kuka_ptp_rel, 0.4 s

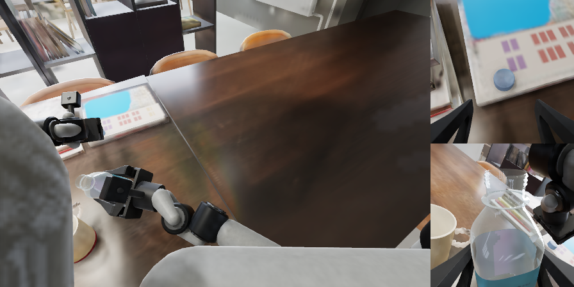R joints 7 7 -64 -108 -32 5 -18, 322 312 145, 24 97 -5, 87 -19 45, 56. L joints -60 60 -84 -68 100 -1 7, 563 467 89, 74 18 -65, 23 -97 0, 60. Torso joints 570. Base. Camera 64 60 552, 69 1 -72, 1 -100 0

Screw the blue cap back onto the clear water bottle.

R: PTP_REL {A1 2.59, A2 6.95, A3 6.64, A4 -7.11, A5 15.75, A6 1.64, A7 -7.98}
R: GRIP(15.0)
L: PTP_REL {A1 2.00, A2 -5.48, A3 3.27, A4 9.01, A5 -0.66, A6 0.14, A7 -2.79}
L: GRIP(60.9)
